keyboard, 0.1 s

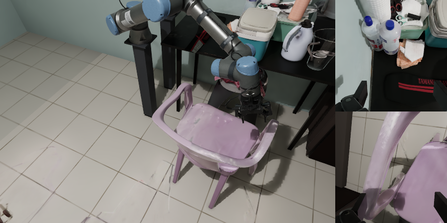R 371 789 629, 30 94 -14, -92 32 23, 87. L 335 340 1602, 47 86 -18, -42 4 -91, 87. Camera 787, -2 75 66, 100 3 0

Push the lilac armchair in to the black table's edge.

R> a22 r13 s7 q5 j1 x1
